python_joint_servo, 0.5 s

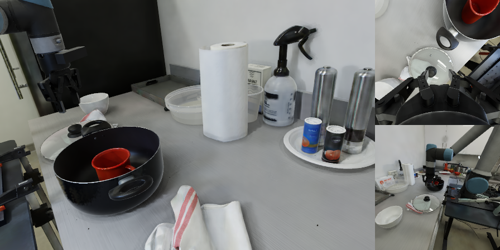R joints -188 -96 139 -133 -88 44, 362 94 165, 1 4 -100, -79 -61 -3, 57. Camera 256 -678 387, 51 74 -43, 79 -60 -10
arm.servo_j([-3.283, -1.680, 2.419, -2.318, -1.529, 0.775])
arm.gripper.move(0.057)

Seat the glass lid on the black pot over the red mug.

arm.servo_j([-3.122, -1.480, 2.435, -2.540, -1.526, 0.935])
arm.gripper.move(0.060)
